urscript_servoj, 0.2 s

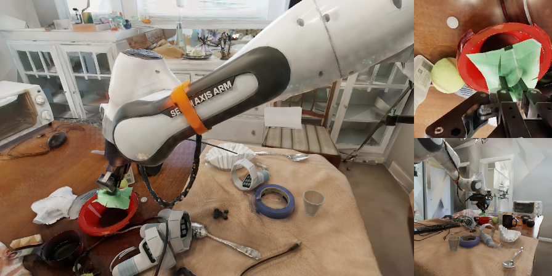R joints 29 56 -15 -66 20 142 -11, 805 292 114, 33 15 -93, -36 93 2, 15. Camera 384 532 507, 45 -73 -51, -85 -52 -1
servoj([0.5092, 0.9764, -0.2555, -1.1552, 0.3461, 2.4712, -0.1967])
rq_move(212)

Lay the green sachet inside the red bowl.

servoj([0.5250, 1.0021, -0.2798, -1.1072, 0.3278, 2.4432, -0.1521])
rq_move(255)
